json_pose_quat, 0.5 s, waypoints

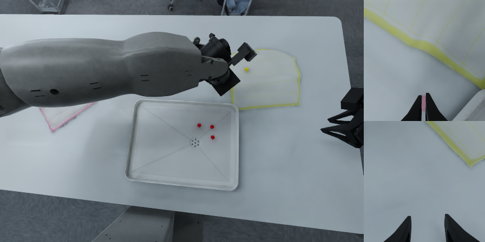R 419 -523 118, 18 24 -95, 79 -61 -1, 34. L 555 -233 79, 23 -30 -93, -78 -62 1, 4. Camera 323 -145 541, 19 8 -98, 8 -99 -7
{"right": {"position": [0.419, -0.523, 0.118], "rotation": [0.070, -0.888, -0.434, -0.135], "gripper": 0.034}, "left": {"position": [0.555, -0.233, 0.079], "rotation": [0.086, 0.885, -0.426, 0.170], "gripper": 0.004}}

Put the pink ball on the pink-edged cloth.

{"right": {"position": [0.419, -0.522, 0.118], "rotation": [0.070, -0.888, -0.435, -0.135]}, "left": {"position": [0.546, -0.031, 0.083], "rotation": [0.076, 0.889, -0.423, 0.158], "gripper": 0.000}}
